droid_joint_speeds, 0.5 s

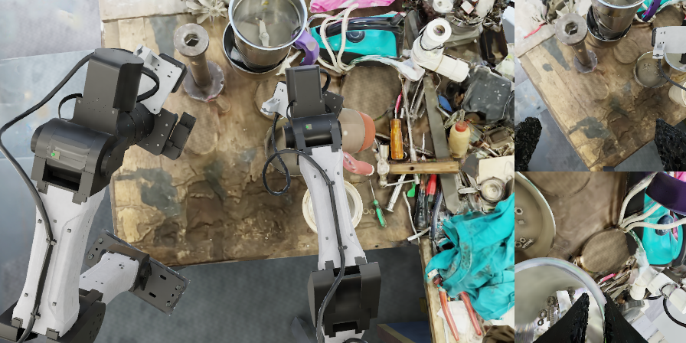R joints 38 136 120 -52 21 -63, 470 60 176, 50 -7 -86, 86 14 49, 14. L joints 13 77 100 -84 6 10, 277 278 405, 48 0 -88, 2 -100 1, 94. Camera 175 55 1188, 12 6 -99, 50 -86 1

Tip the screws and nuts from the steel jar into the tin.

[0.01, 0.00, -0.01, 0.02, 0.03, -0.01, 1.00, 0.00, 0.00, 0.00, 0.00, 0.00, 0.00, 0.00]
